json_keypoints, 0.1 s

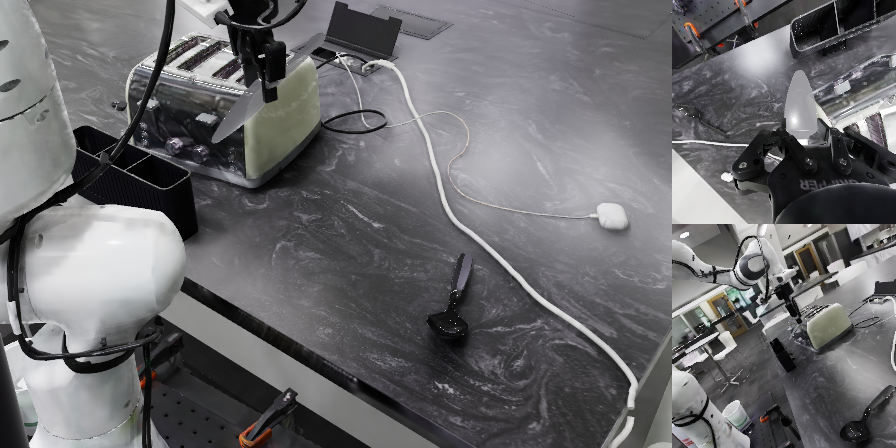R 499 132 220, 1 -2 -100, 43 90 -2, 57. Camera -310 -517 738, 67 43 -60, 53 -85 0
{"arm": {"points": [497.6, 134.7, 339.7, 483.0, 97.1, 220.4, 515.7, 166.5, 219.2]}}

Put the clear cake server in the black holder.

{"arm": {"points": [423.1, 169.7, 346.1, 445.7, 143.3, 229.7, 460.0, 177.6, 230.7]}}
